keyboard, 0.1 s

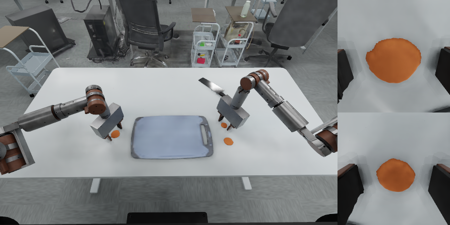R 304 707 467, -1 100 0, 51 1 -86, 58. L -268 707 410, 0 100 -1, 49 1 87, 71. Base. Head 0 53. Camera 724, 1 80 60, 100 -1 0

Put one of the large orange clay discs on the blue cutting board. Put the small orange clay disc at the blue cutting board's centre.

R> x6 L> x3
